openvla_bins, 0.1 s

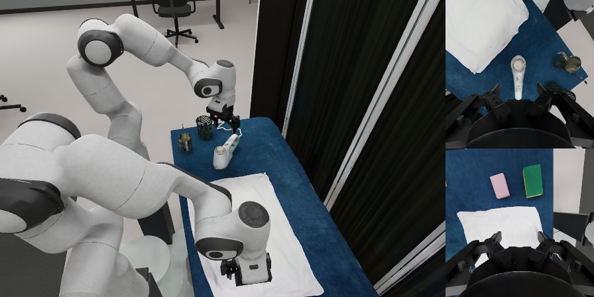R 67 384 810, 0 73 68, -99 9 -10, 85. L 9 -90 1239, 0 72 69, -86 -36 37, 85. Camera 999, 0 -72 -70

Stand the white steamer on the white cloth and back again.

128 128 128 128 128 128 254 128 128 128 128 128 128 255
